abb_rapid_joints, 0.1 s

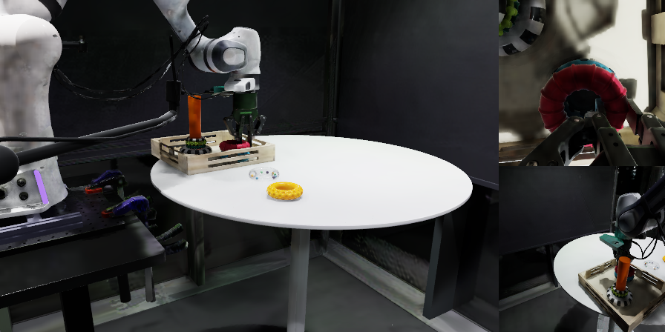R joints 26 38 -14 -105 12 139 102, 625 140 51, -1 0 -100, 99 -11 -1, 29. Camera -48 -1037 359, 49 83 -27, 86 -50 0
MoveAbsJ [25.9,37.9,-13.9,-105.4,12.4,138.9,102.5], vmax, fine, tool0;
g_MoveTo 28.8;

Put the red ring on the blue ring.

MoveAbsJ [26.0,37.3,-13.9,-106.0,12.3,138.9,102.5], vmax, fine, tool0;
g_MoveTo 0.0;
